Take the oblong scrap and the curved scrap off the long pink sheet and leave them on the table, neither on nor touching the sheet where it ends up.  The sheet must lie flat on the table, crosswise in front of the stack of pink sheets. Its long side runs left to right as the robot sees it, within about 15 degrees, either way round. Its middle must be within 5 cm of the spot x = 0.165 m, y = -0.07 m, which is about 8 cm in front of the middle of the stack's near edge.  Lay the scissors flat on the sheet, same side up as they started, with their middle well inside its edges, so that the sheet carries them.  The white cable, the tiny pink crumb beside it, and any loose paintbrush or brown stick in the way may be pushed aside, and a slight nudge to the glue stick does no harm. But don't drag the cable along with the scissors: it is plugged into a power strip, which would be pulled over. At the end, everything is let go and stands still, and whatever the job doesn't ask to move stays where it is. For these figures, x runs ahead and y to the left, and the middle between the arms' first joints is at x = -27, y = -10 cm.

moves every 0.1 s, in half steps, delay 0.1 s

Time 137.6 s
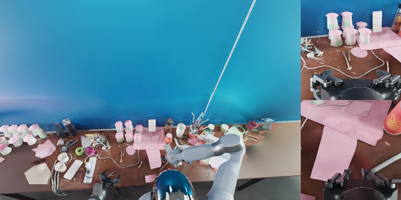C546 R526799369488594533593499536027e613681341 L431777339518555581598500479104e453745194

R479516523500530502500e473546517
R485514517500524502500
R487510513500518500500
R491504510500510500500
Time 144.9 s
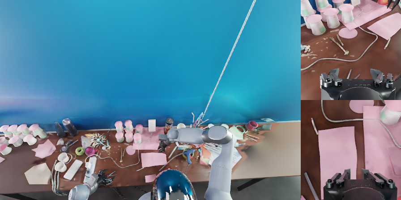C546 R516795384465594501503500600026e599665345 L423788338534575557580509441075e412732205

R587448452502500506500 L470534498481532515489e405436565
R599466441500500508500 L468540494479532517485
R597470441498500508500e611498412 L470540494481532515489
R583476450498502506500e594508417 L470536496483532515485
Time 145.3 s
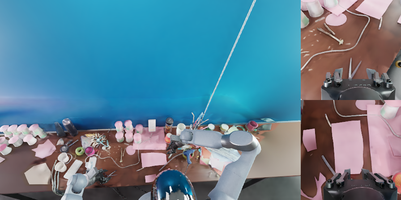C546 R535784375460592502504499600026e618658331 L418795337536585537562508422057e393720219

R568480459500502506500 L468536496481532515490
R550482469 L474528497485526513488
R537486476 L476522499487520511493
R517492487 L484518495490516507493
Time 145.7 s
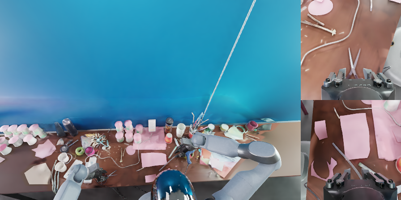C546 R548781368458591503505499600026e633659317 L413801337533592520544504410041e383710233

R504498496e511508491 L486512499494512506500
Re506508496 L494508498496506502500
L496502502
hold
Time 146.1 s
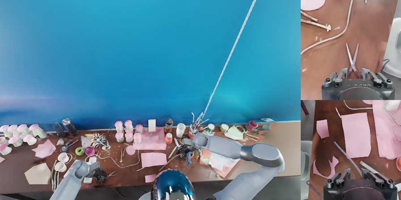C546 R549780367457590503504499600026e635660315 L411803336531594513537501407036e379705240

hold
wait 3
L502506502
L504510502
L502512502
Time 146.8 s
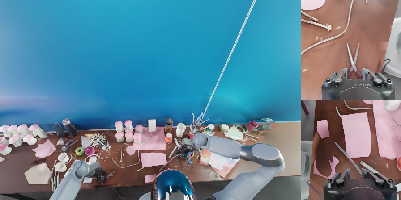C546 R549780367457590502504499600026e635660315 L411804337531594514537501407036e379705240

L502510502
L502510502
L504512502
L502512502
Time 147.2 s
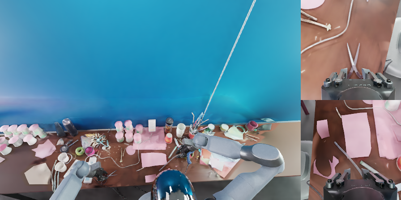C546 R550780367457590502504499600026e635660315 L412806337532594514537501407036e378703242

L502512502
L502510504
L500508502
L500506500
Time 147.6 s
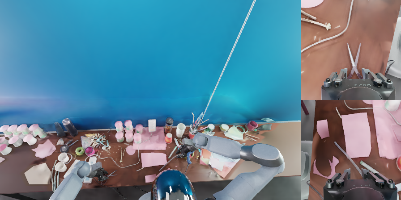C546 R550780367457590502504499600026e635660315 L412808338532594514537501407036e378702245

L500506500
L500506500
L500500500
L500500500
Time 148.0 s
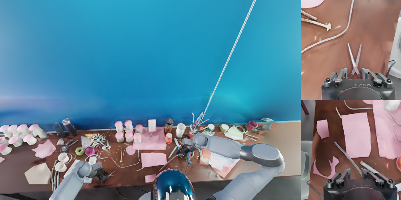C546 R550780367457590502504499600026e635660315 L412809338532594514537501407036e377701246

hold
hold
hold
hold
L500502500500500500463
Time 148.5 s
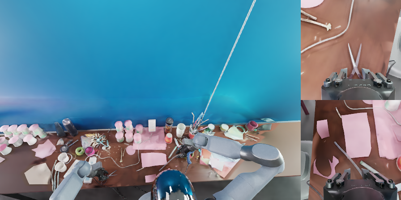C546 R550780367457590502504499600026e635660315 L412809338532594514537501407036e377701246

L500504500500500500463
L500492498500500500476
L498480500500500500489
L504458500502500498489
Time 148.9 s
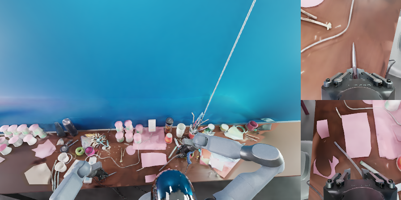C546 R550780367457590502504499600026e635660315 L412808338531594513537501407012e378701245

L504444500502500500489
L506462502
L506486504
hold
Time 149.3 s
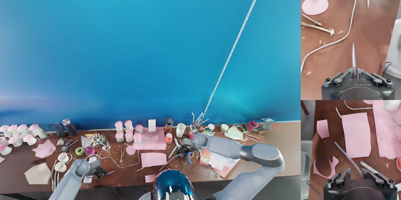C546 R550780367457590502504499600026e635660315 L412800339531594515537502407012e379704241

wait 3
L532498502498504498490
L560494505498506500490
L590488511502508502490
L610486512502510500490
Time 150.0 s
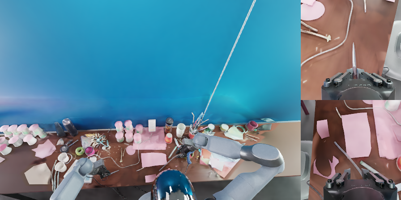C546 R550780367457590502504499600026e635660315 L420800339531594513536501407012e378699247

L618486510500512500490
L610486510500512502490
L610492506498514502490
L616496508498512500490
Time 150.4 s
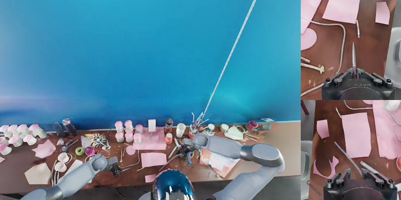C546 R550780367457590502504499600026e635660315 L444797343533594512530502405012e377677270

L613496520500512500490
L613496526500512500490
L608498538500512500490e565470630
L604500545500512500490e576474626
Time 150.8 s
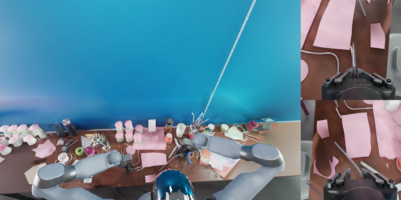C546 R550780367457590502504499600026e635660315 L464796347533594509524501403012e384669293

L595502561502510502490
L595504565502508502490
L595504569502508500490
L594504571502508500490e596494585
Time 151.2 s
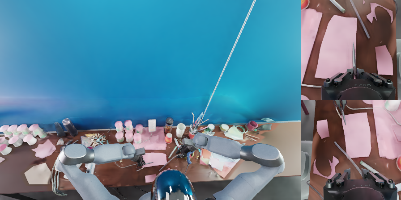C546 R550780367457590502504499600026e635660315 L489796358533594506515501401012e402666319

L589508569502508500490e598492577
L583512568502508500490
L556530549
L534540534502502500490
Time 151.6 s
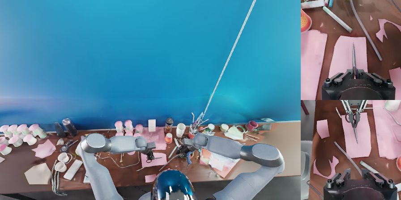C546 R550780367457590502504499600026e635660315 L506798370534594504509500400012e420667334

L513542517e535516522
L505532510e527506515
L498524508
L498518506
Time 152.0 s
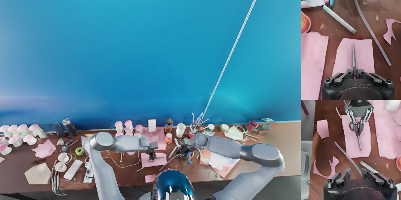C546 R550780367457590502504499600026e635660315 L510806373534594504509501400012e427671338

L500510504
L500504504
L502500504
L502500504
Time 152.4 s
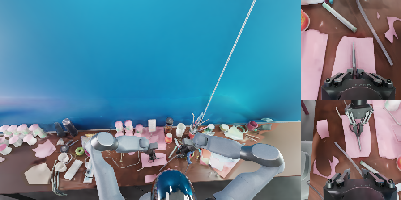C546 R550780367457590502504499600026e635660315 L509808373534594504509501400012e427672339

L500500504
hold
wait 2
L500500502500500500514
L500498500500500500513
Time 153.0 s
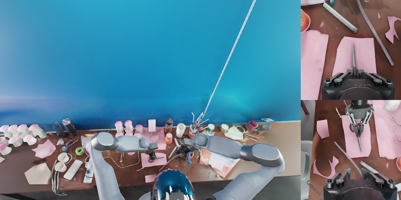C546 R550780367457590502504499600026e635660315 L509808373534594504509501400012e427672339

L500498500500500500510
L500496498
L500472498
L500450500e499456488
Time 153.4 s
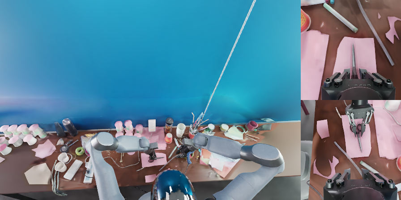C546 R550780367457590502504499600026e635660315 L509807373534594504509501400023e427671338

L492424500e489436475
L478414493
L453422484500500496500
L435434477500500492500
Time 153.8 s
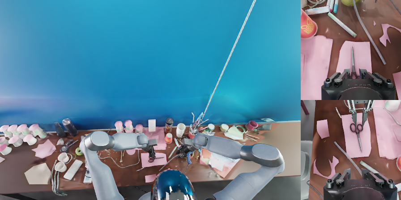C546 R550780367457590502504499600026e635660315 L506792373534594504509501400023e423660332

L419454470500500492500
L421466470500500492500
L431478470498500494500
L445480479500500496500
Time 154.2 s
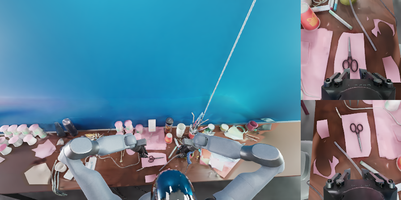C546 R550780367457590502504499600026e635660315 L490783368539592505509501400023e408655319

L461484484500500496500
L469488486
L484492493
L496496498
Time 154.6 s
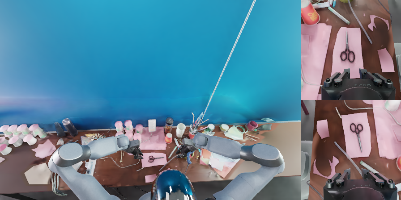C546 R550780367457590502504499600026e635660315 L482780365541591505509501400023e401653312

hold
hold
hold
hold
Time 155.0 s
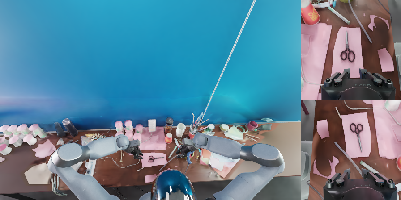C546 R550780367457590502504499600026e635660315 L482780365541591505509501400023e401653311

hold
hold
hold
hold
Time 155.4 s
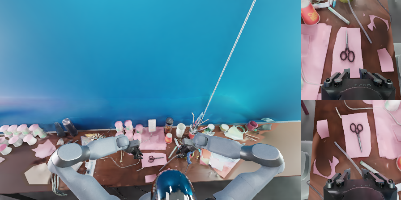C546 R550780367457590502504499600026e635660315 L482780365541591505509501400023e401653311

hold
hold
hold
hold
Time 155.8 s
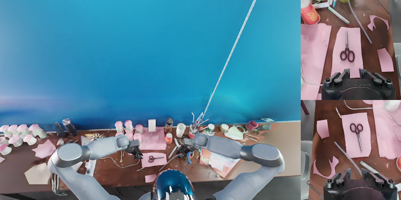C546 R550780367457590502504499600026e635660315 L482780365541591505509501400023e401653311

done
